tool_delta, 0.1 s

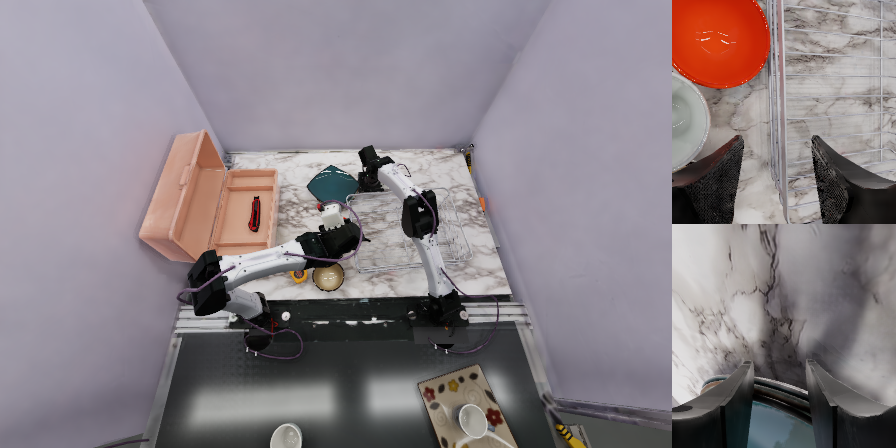R 107 926 716, 0 92 39, 4 39 -92, 36. L 30 786 387, 21 62 75, 92 -38 6, 50. Camera 950, 0 87 49, 100 0 0

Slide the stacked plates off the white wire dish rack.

R478498497503495498499 L500500500500500500500
